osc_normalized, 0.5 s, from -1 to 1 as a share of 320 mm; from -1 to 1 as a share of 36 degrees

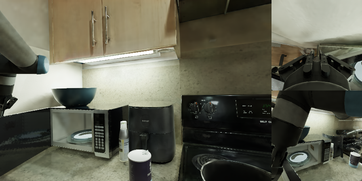R 330 541 231, -3 37 -93, 100 7 -1, 19. Camera 22 -299 326, 92 39 0, 39 -92 -3

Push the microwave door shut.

[0.020, -0.085, -0.027, 0.012, -0.002, -0.070, 0.54]
